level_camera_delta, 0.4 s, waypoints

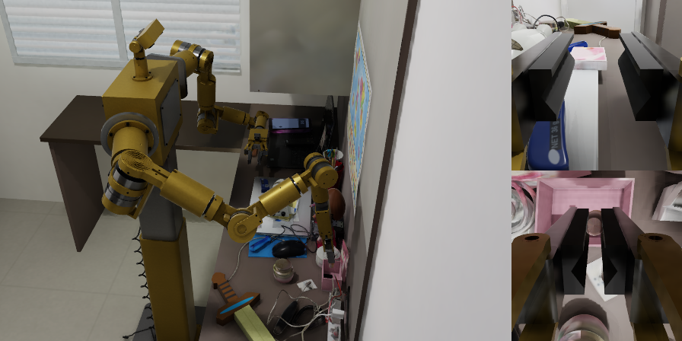R 248 1192 1240, 21 98 -1, -10 1 -99, 8. L -6 1199 1826, -10 3 -99, -99 1 10, 29. Camera 1322, 0 56 83, 100 0 0

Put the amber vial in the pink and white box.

R506545499499501503492 L499500500500500500502
